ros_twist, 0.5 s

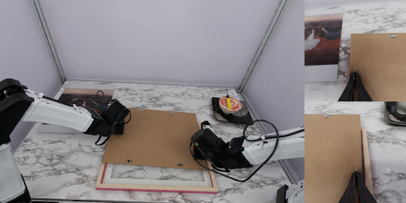R 256 -199 40, 71 3 -70, 0 -100 -4, 7. L 345 175 57, 72 3 -70, -1 -100 -5, 7. Camera -167 24 640, 76 -2 -65, 1 -100 4

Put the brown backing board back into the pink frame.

right_twist: {linear: {x: -0.080, y: -0.001, z: -0.021}, angular: {x: -0.01, y: 0.00, z: 0.01}}
right_gripper: {position: 0.000}
left_twist: {linear: {x: -0.079, y: 0.002, z: -0.021}, angular: {x: -0.01, y: 0.00, z: -0.01}}
left_gripper: {position: 0.000}
